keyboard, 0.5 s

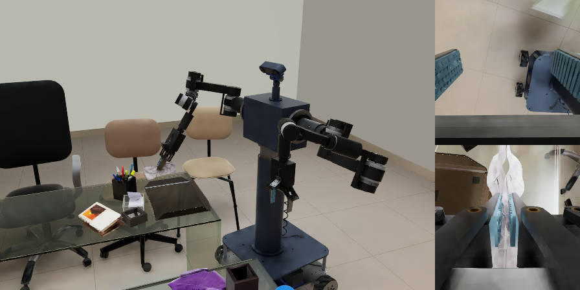R -293 768 1784, -50 83 -24, -43 0 90, 7. L 255 768 1370, 0 100 1, -59 0 81, 84. Base. Camera 860, 0 34 94, 100 0 0

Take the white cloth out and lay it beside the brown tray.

R> a11 f11 w24 k1 e5 j1 x7 L> q36
